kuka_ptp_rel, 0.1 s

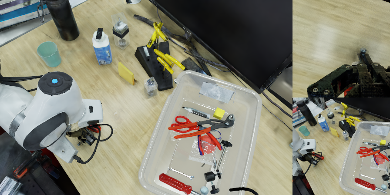R joints 4 6 4 -162 2 164 -6, 335 44 21, -8 -2 -100, -17 99 0, 6. Camera 309 -282 813, 33 32 -89, 69 -72 0

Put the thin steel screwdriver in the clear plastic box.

PTP_REL {A1 0.05, A2 -1.10, A3 -0.13, A4 -0.62, A5 -0.36, A6 -1.42, A7 0.28}
GRIP(0.0)
